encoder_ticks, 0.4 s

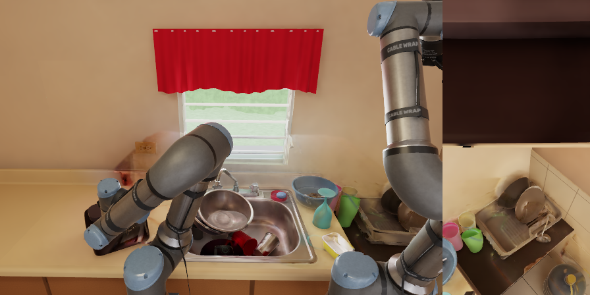R joints -95 -71 -57 -113 71 30, 289 -558 712, 43 -37 -82, -65 -76 0, 87. L joints -22 -70 -154 -32 78 37, 287 514 68, 28 15 -95, 48 -88 0, 87. Camera -640 66 875, 92 2 -40, 2 -100 0
965,1243,1402,762,2854,2385,87,1795,1257,294,1684,2939,2471,87

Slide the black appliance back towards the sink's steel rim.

965,1243,1402,762,2854,2385,87,1808,1182,323,1733,2895,2558,87
